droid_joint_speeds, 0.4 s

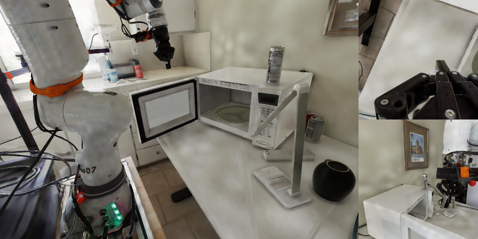R joints 47 -7 1 -113 -11 103 114, 377 347 411, 8 -15 -99, 90 44 1, 1. Camera 48 -470 535, 37 83 -42, 90 -44 -8

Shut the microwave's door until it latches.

[0.21, 0.38, 0.27, 0.39, -0.03, -0.02, 0.01, 1.00]
